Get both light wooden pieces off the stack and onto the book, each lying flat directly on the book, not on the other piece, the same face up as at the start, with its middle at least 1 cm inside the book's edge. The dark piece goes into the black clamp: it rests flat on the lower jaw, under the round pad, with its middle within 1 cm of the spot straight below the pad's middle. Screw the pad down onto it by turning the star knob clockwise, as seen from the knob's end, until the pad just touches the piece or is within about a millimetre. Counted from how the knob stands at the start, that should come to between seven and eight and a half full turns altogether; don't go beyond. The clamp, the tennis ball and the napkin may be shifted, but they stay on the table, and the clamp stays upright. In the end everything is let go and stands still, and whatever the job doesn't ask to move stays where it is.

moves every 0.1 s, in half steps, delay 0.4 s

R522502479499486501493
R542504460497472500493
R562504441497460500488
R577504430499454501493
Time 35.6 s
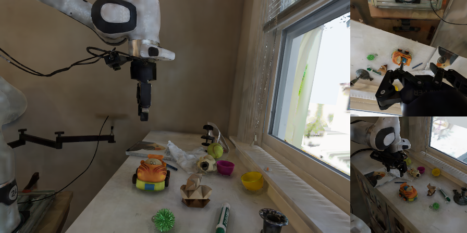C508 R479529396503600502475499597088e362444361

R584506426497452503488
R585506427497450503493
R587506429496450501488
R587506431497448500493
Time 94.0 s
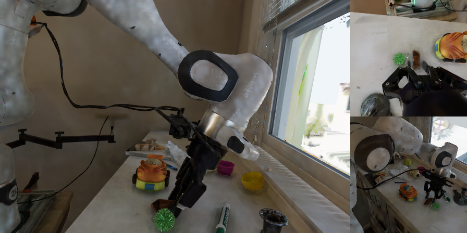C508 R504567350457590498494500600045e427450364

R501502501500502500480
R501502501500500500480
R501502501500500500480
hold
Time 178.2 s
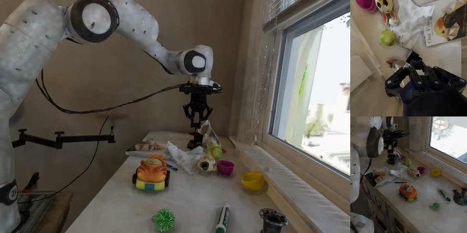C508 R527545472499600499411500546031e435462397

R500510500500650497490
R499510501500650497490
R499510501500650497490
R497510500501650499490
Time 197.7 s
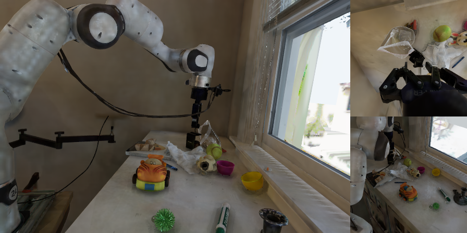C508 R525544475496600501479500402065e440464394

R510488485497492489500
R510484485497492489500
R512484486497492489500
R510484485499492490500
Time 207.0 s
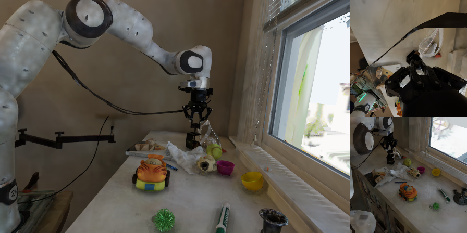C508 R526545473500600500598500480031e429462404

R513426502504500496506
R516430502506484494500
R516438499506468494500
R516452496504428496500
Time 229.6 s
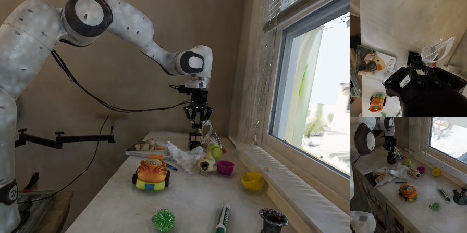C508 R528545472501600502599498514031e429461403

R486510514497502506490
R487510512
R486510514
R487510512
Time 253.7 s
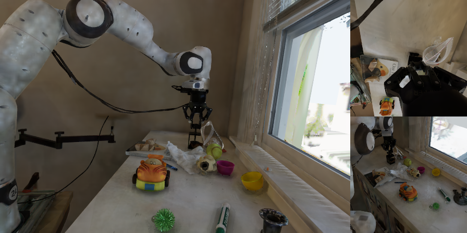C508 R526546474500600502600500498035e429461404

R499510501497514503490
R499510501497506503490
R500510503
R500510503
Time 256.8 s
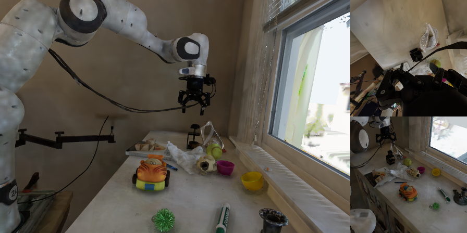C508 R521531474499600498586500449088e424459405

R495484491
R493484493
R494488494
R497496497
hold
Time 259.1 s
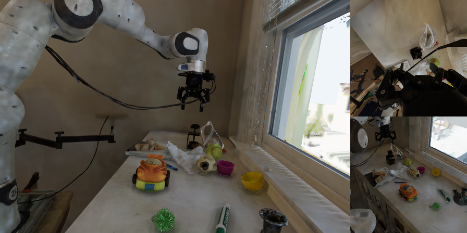C508 R520528472500600500586500449088e423457403

done
